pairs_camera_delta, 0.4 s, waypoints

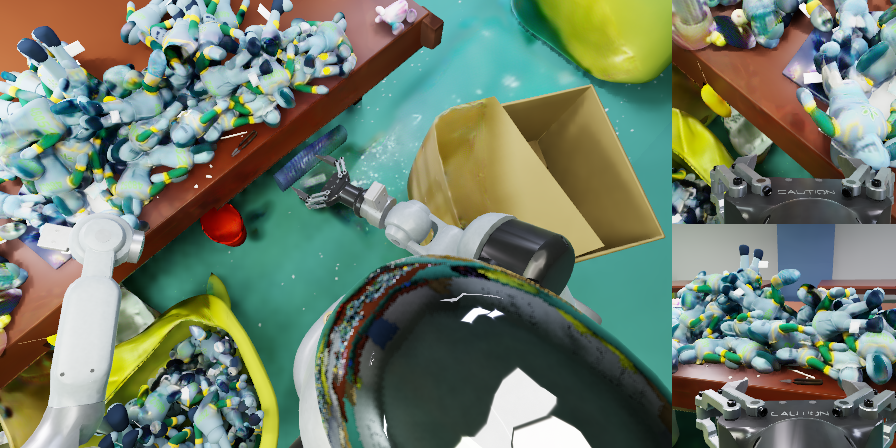R -80 -130 875, -79 -45 40, 57 -78 25, 101. L -546 85 844, -52 19 83, 10 -95 29, 89. Camera 1233, 0 -29 -96

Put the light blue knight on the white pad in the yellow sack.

L: position x=-66 y=-91 z=+43 rotation rx=-0.2 ry=+1.3 rz=+0.7 grip=+1
